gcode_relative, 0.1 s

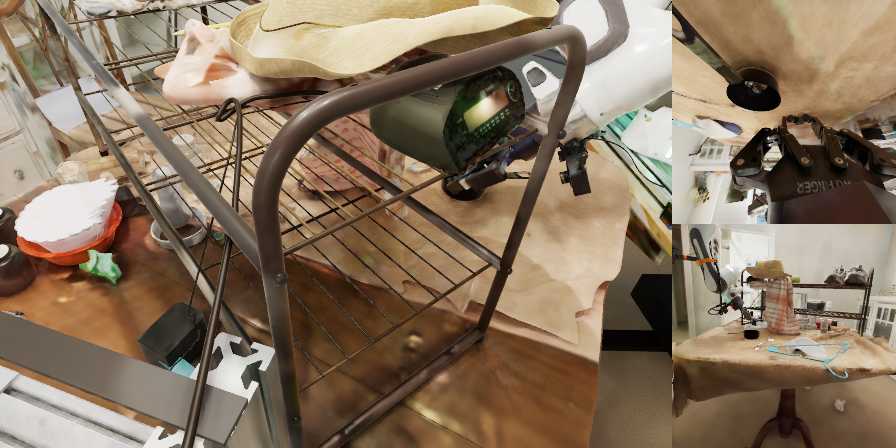R 489 266 80, 64 -18 -75, 28 96 0, 45. Camera 661 892 496, 4 -76 -64, -100 -6 0

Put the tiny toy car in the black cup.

G91 G1 X-2.8 Y-8.9 Z-0.2 A0.4 B1.0 C-0.4 S28.3
